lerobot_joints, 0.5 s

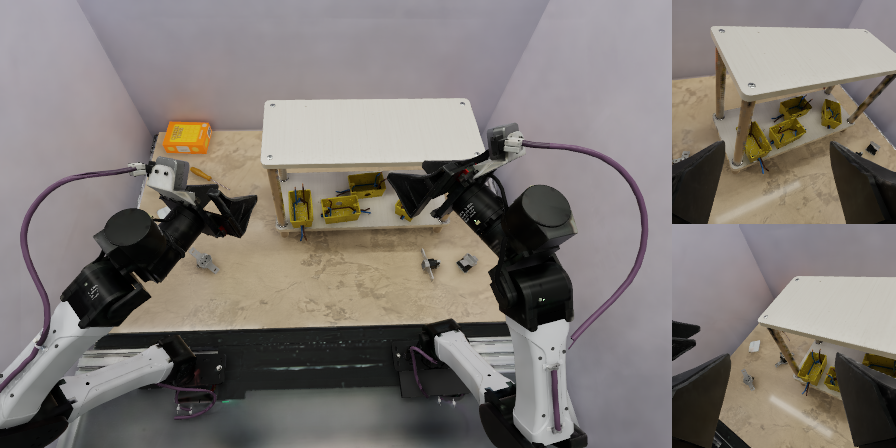R joints 10 46 88 -37 -22 22, 196 -190 514, 84 54 6, 52 -78 -35, 86. L joints -49 48 70 -24 -19 -17, 225 120 432, 87 -49 -4, -46 -84 28, 86. Camera -166 -26 983, 50 -6 -87, -7 -100 3
{"right_j1.pos": 10.0, "right_j2.pos": 46.5, "right_j3.pos": 88.5, "right_j4.pos": -37.4, "right_j5.pos": -22.3, "right_j6.pos": 22.0, "right_grip.pos": 100, "left_j1.pos": -48.7, "left_j2.pos": 48.2, "left_j3.pos": 70.2, "left_j4.pos": -23.7, "left_j5.pos": -19.4, "left_j6.pos": -16.6, "left_grip.pos": 100}

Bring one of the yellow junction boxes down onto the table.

{"right_j1.pos": 10.0, "right_j2.pos": 46.5, "right_j3.pos": 88.5, "right_j4.pos": -37.4, "right_j5.pos": -22.3, "right_j6.pos": 22.0, "right_grip.pos": 100, "left_j1.pos": -56.2, "left_j2.pos": 57.6, "left_j3.pos": 63.4, "left_j4.pos": -8.1, "left_j5.pos": -25.2, "left_j6.pos": -13.5, "left_grip.pos": 100}
